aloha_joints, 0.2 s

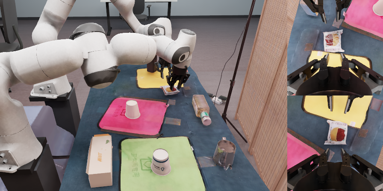R joints -1 74 56 -58 -45 114 -111, 676 154 78, -6 20 -98, 95 31 0, 36. L joints 13 35 -4 -105 -27 135 66, 642 294 80, 5 -35 -93, -99 -15 1, 36. Camera 447 -876 659, 4 85 -52, 100 -5 0
[0.222, 0.606, -0.071, -1.826, -0.468, 2.360, 1.151, 0.42, -0.015, 1.294, 0.978, -1.014, -0.787, 1.987, -1.929, 0.42]

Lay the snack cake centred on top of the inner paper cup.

[0.222, 0.606, -0.071, -1.826, -0.468, 2.360, 1.151, 0.43, -0.020, 1.297, 0.984, -1.020, -0.788, 1.990, -1.923, 0.42]
